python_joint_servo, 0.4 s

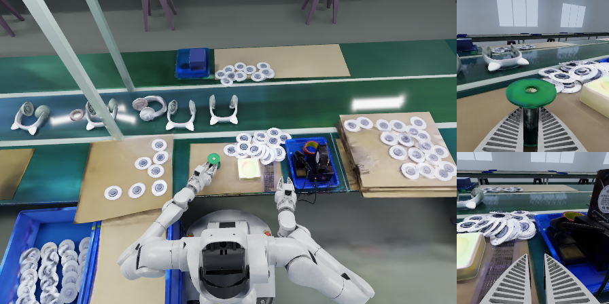R joints -115 -52 -3 -138 49 -9 -48, 458 -310 83, 89 -15 -43, -16 -99 3, 22. L joints 72 38 30 -105 -32 12 4, 601 68 36, 83 -45 -34, -47 -88 0, 21. Camera -194 -31 1414, 53 1 -85, -2 -100 -3
right.servo_j([-2.008, -0.907, -0.051, -2.416, 0.864, -0.160, -0.839])
right.gripper.move(0.022)
left.servo_j([1.264, 0.657, 0.526, -1.828, -0.560, 0.209, 0.070])
left.gripper.move(0.021)

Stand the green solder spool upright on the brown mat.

right.servo_j([-2.012, -0.812, -0.092, -2.343, 0.767, -0.091, -0.815])
right.gripper.move(0.013)
left.servo_j([1.269, 0.642, 0.521, -1.809, -0.549, 0.198, 0.059])
left.gripper.move(0.016)
